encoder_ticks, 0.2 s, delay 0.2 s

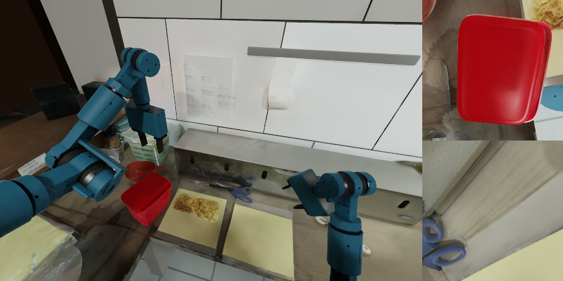R joints 129 -110 84 107 -10 -115 -112, 508 -313 103, 51 16 -84, -73 -44 -52, 72. L joints -159 -104 121 -64 -30 127 -14, 590 216 283, 1 0 -100, -50 -87 -1, 72. Torso joints 317. Base. Camera 58 1 689, 81 0 -58, 0 -100 1
3517,802,3001,3261,1930,738,771,72,238,867,3428,1323,1701,3491,1887,72,317,0,0,2048

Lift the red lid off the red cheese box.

3486,794,2950,3204,2027,888,1008,72,238,867,3428,1323,1701,3491,1887,72,317,0,0,2048
